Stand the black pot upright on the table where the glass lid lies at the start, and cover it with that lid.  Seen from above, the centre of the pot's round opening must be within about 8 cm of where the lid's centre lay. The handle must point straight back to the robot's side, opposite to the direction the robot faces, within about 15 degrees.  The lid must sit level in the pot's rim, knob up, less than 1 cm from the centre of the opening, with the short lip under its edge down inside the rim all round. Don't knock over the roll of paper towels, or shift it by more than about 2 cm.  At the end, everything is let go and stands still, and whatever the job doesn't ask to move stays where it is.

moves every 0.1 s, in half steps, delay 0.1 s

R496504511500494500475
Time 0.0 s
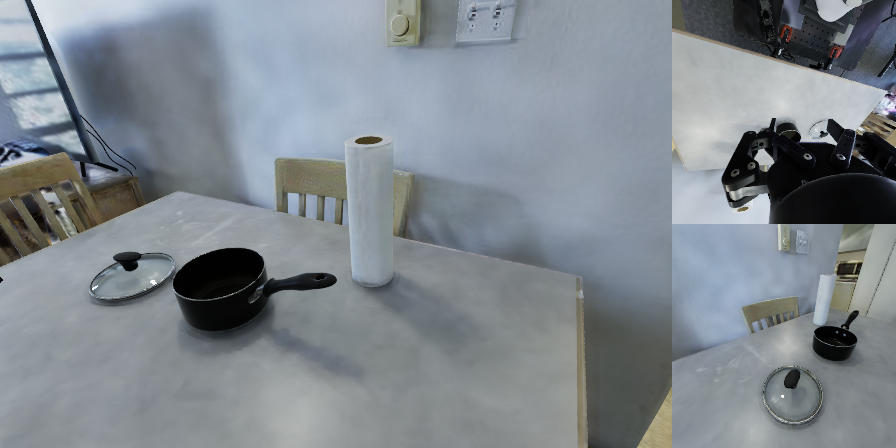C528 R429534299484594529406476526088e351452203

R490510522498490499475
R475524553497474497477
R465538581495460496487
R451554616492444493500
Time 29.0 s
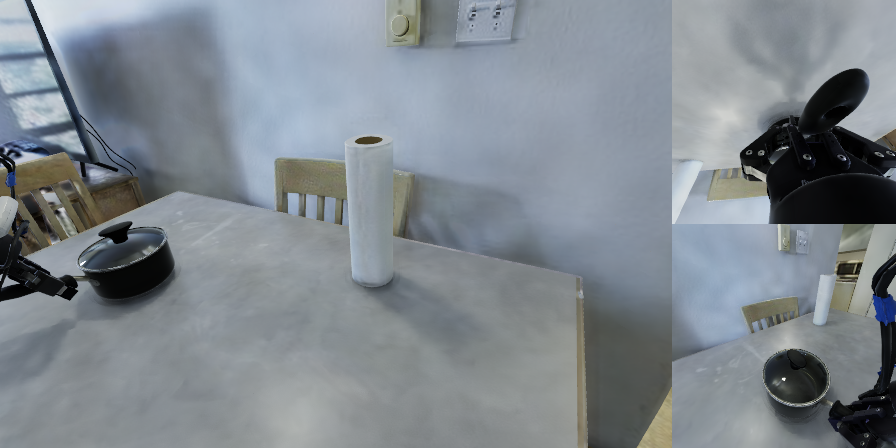C528 R367597381518587546414491550032e337459297

R497500497498500499528
R495494490497500501519
R496484488496500500510
R498448489
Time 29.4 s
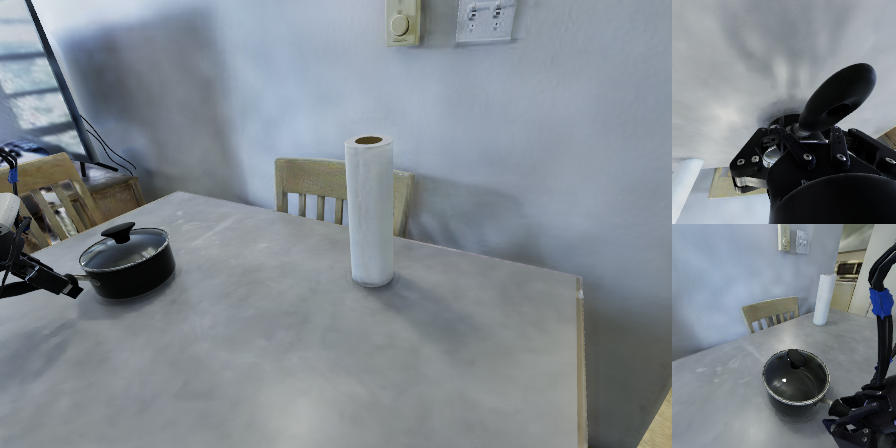C528 R368597381519587546414492550064e338458296

R499414491
R499382491
R501360492502498505500
R502366490504496506500
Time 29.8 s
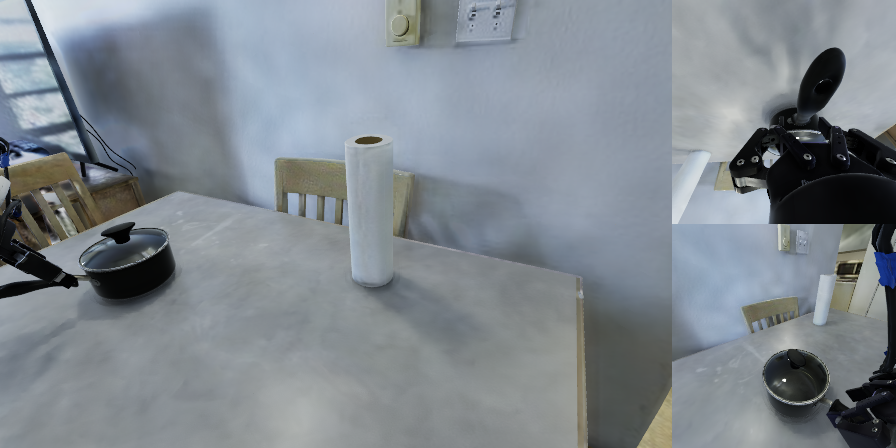C528 R368588381521588543415495552063e343455294

R500380489504494506500
R499412487502494505500
R494444483499494504500
R490472481499494504500
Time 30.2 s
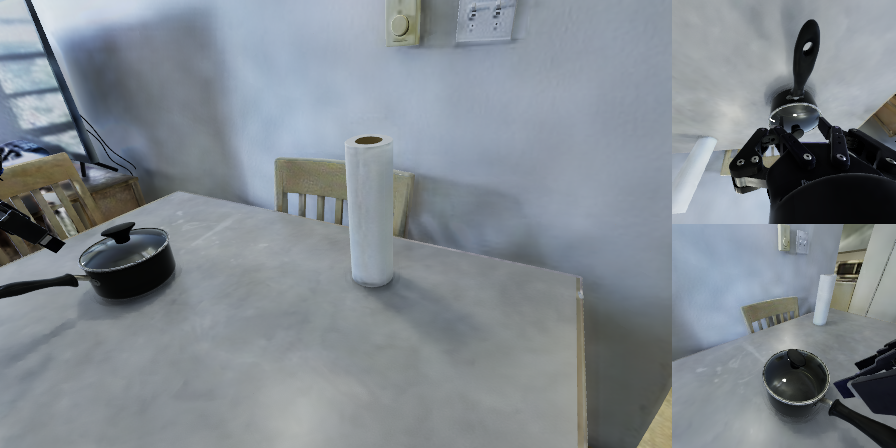C528 R370570382521586546415492552063e352447287

R487492482497494503500
R487500482497494503500
R487504482497496503500
R490502481497496503500
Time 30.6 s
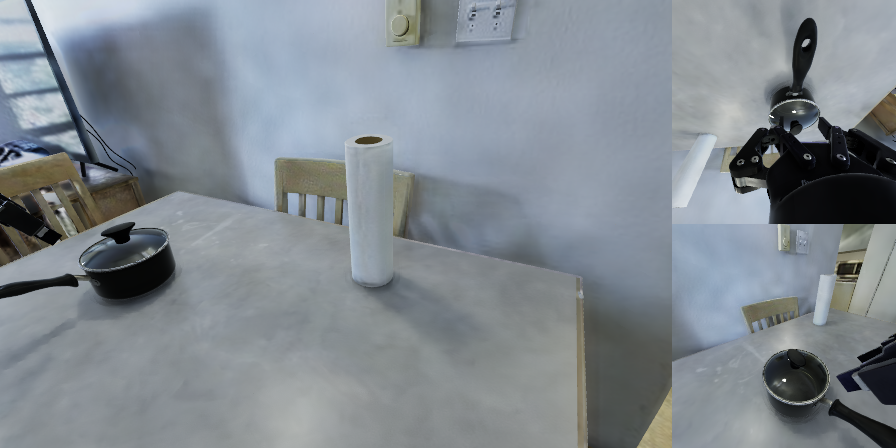C528 R370568382520586546415492552063e354446286

R490502481497496503500e518494492
R491502484497496503500
R495498490
R504494495
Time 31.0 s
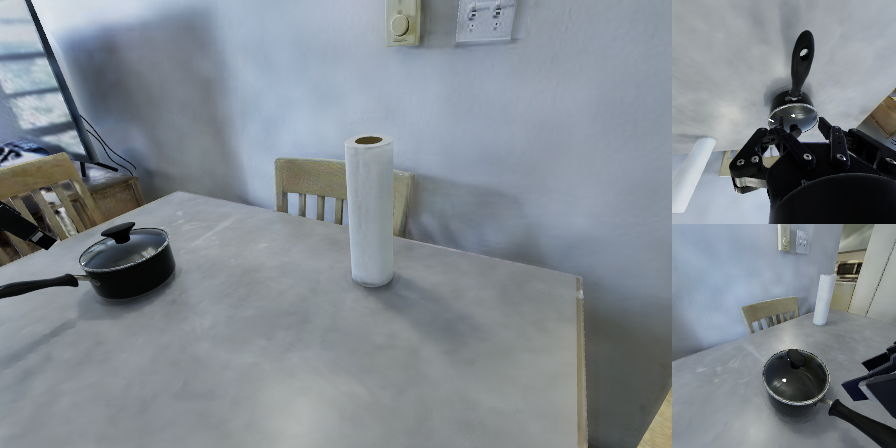C528 R368570380519588545415492551063e355446285

R503494499
R500496500
hold
hold
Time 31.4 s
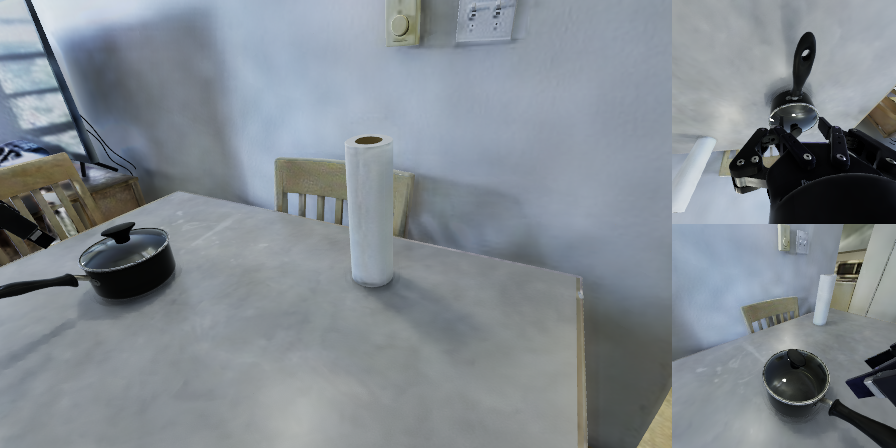C528 R369568379518587545414491550063e356445284

R501504503
R501504503
R501504503
R501504503
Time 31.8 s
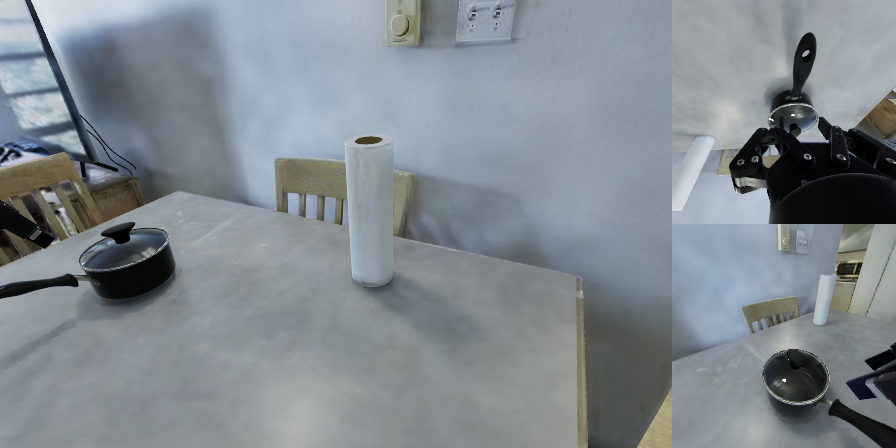C528 R369568379518587545413492549063e356445284

R501504503
R501504503
R499504502
R499504502
R499504502
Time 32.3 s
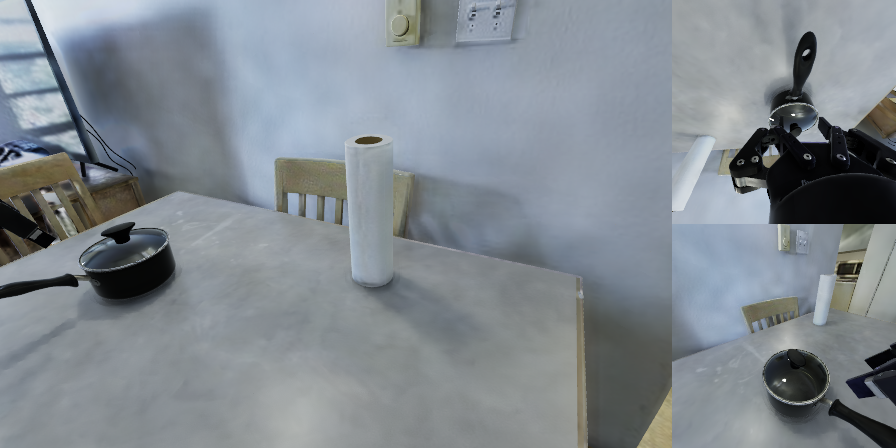C528 R369568379518587545414492550063e356445284

R499504502
R499504502
R499504502
R499502504
hold
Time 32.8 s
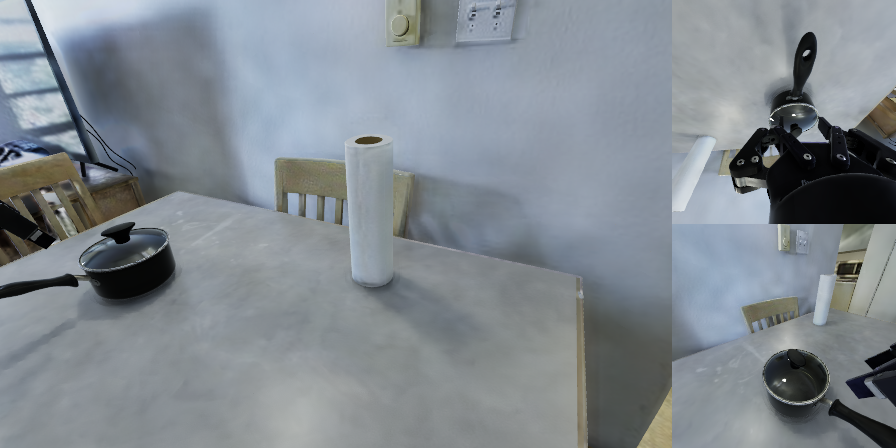C528 R369569379518587545414492550063e356445284

R499500504
R499498504
R499498504
R499498504
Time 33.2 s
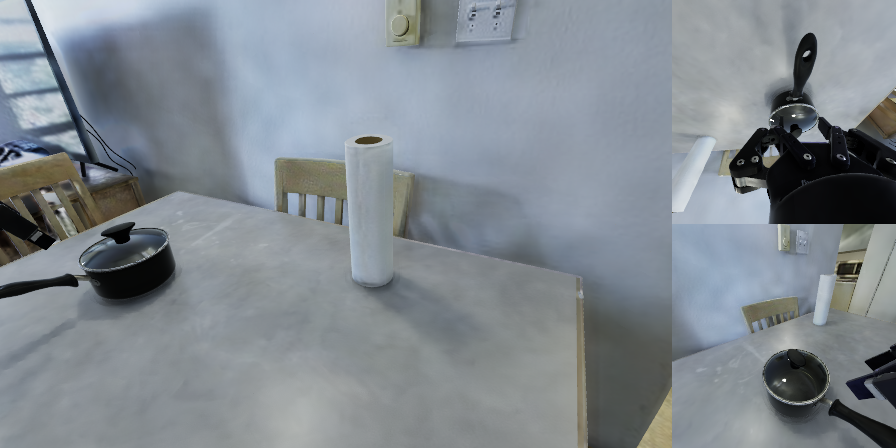C528 R369569379518588545414492550063e356445284

R499498504
hold
hold
hold
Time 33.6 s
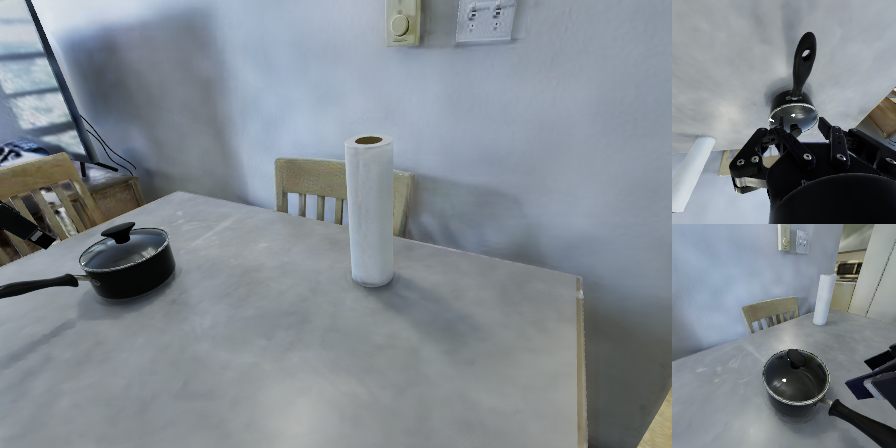C528 R369569379518587545414492550063e356445284

hold
hold
hold
hold
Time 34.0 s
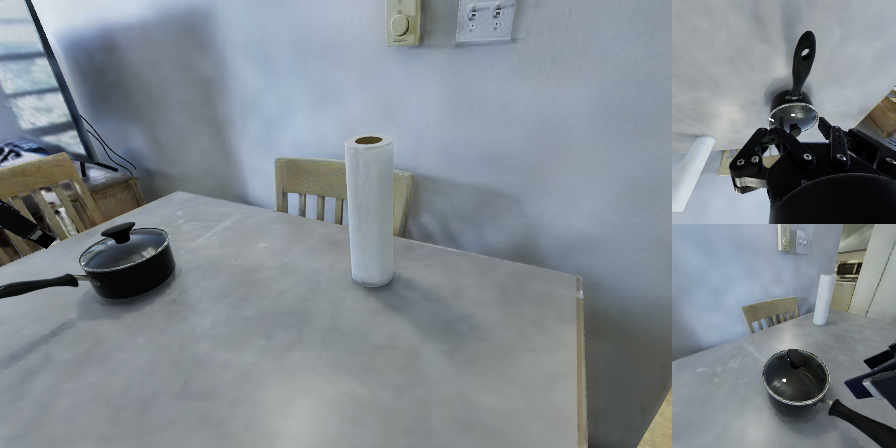C528 R369569380518587545414492550063e356445284

done
